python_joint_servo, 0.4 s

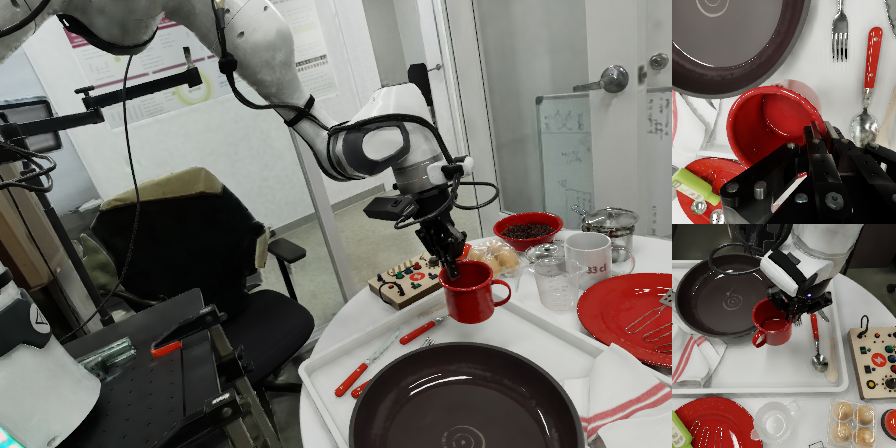R joints 33 59 -24 -101 23 152 -1, 615 64 159, -1 -17 -98, 2 98 -17, 8. Camera 240 -475 551, 31 88 -35, 87 -41 -27
arm.servo_j([0.579, 1.028, -0.425, -1.760, 0.409, 2.651, -0.017])
arm.gripper.move(0.008)

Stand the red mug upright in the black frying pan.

arm.servo_j([0.570, 1.031, -0.421, -1.749, 0.411, 2.646, -0.020])
arm.gripper.move(0.000)
